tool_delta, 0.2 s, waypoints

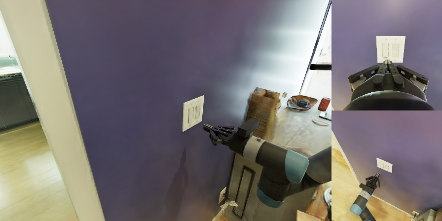R 161 347 558, -66 2 75, 75 1 66, 1. Camera 688, 0 44 90, 100 1 0

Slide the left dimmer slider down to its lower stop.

R498502504501503500499
